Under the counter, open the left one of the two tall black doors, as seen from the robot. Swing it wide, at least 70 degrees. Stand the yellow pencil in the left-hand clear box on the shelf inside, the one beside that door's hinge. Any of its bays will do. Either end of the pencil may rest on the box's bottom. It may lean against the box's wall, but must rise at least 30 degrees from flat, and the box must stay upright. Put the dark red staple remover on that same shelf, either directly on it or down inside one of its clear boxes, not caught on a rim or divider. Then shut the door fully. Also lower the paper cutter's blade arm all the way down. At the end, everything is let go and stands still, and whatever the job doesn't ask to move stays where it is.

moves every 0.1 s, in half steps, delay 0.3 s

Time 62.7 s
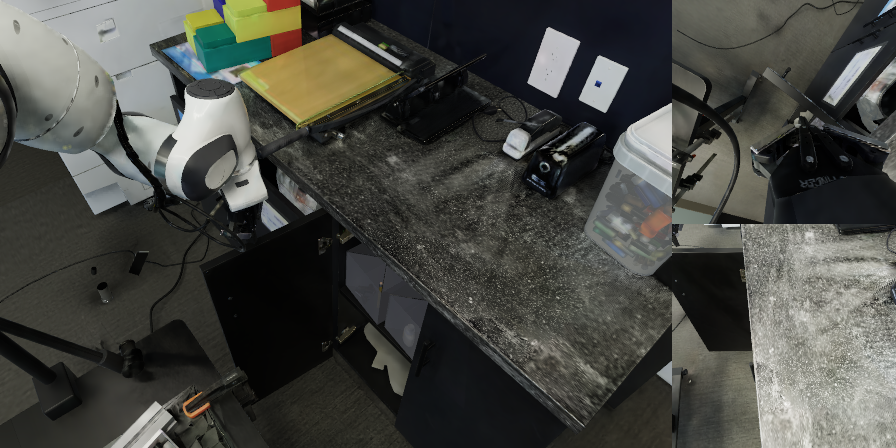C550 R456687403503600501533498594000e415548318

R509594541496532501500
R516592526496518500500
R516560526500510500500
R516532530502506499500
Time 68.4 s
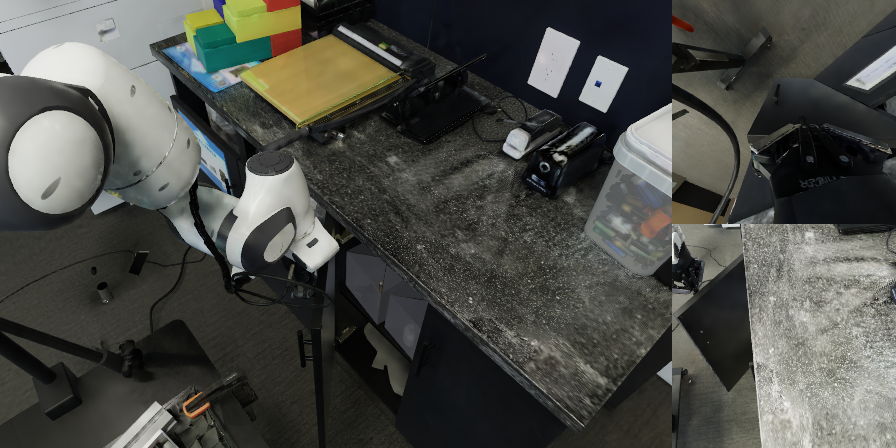C550 R485705384512599499503500600000e429556321

R577514501503462469500
R577514505505462468500
R574518510506460470500
R573522513506460470500
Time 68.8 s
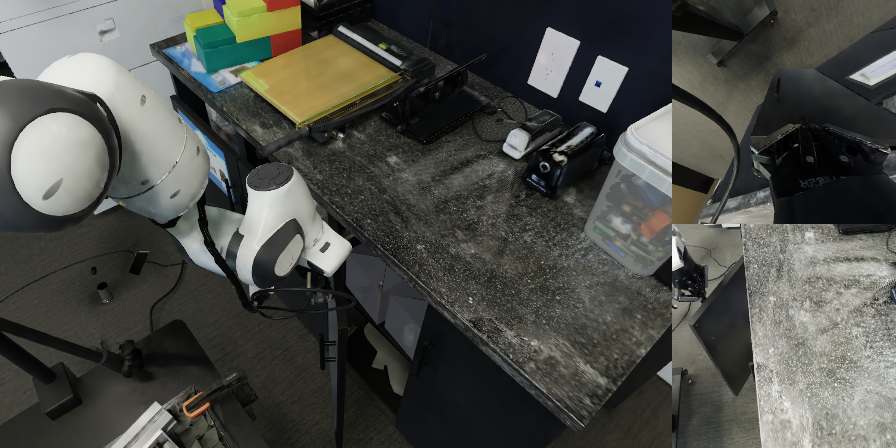C550 R496705382524597504486499599000e430558322

R573524517508460469500
R572528522510462469500
R574530527510462469500
R577532533510462470500
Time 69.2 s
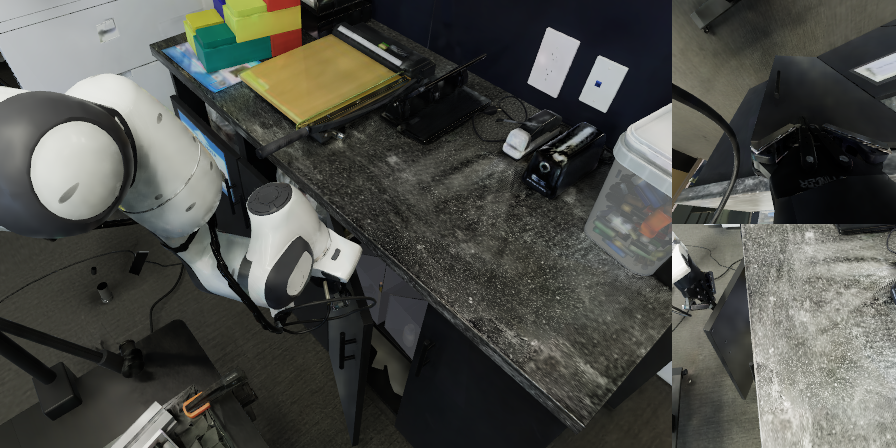C550 R504707382534593512470499596000e432563325

R574530536510462470500
R572528539511462472500
R569524540512462474500
R562522541510464477500
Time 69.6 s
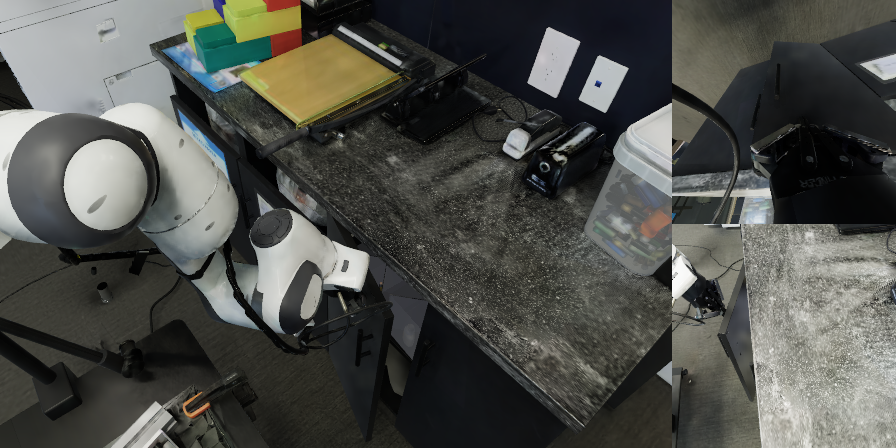C550 R512711384542588522457498590000e434571327

R555518539507468480500
R551514539506470483500
R542510538508474486500
R536508538507478489500
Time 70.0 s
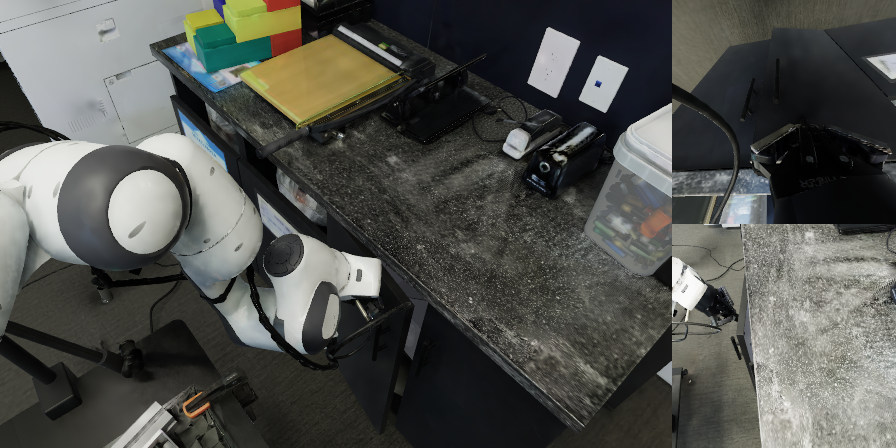C550 R520714387546583532445498583000e439580328

R530508536505480490500
R526508535505482490500
R518506530505484492500
R509506524503486492500
